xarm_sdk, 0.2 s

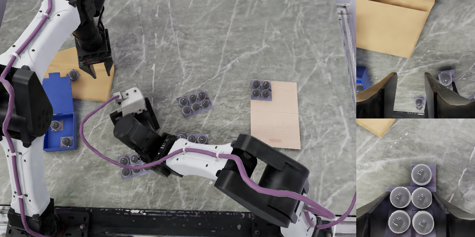R 291 115 33, 75 41 -51, 48 -88 0, 50. L 404 207 87, 2 1 -100, 23 -97 0, 33. Camera 15 -10 833, 33 0 -94, 3 -100 1
right.set_servo_cartesian([291.2, 115.3, 32.7, 179.6, -59.0, 28.8])
right.set_gripper_position(496)
left.set_servo_cartesian([404.4, 206.7, 86.9, -179.7, -1.0, 13.5])
left.set_gripper_position(331)

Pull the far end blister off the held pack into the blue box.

right.set_gripper_position(443)
left.set_servo_cartesian([371.7, 165.4, 101.1, -180.3, -0.1, 23.5])
left.set_gripper_position(323)
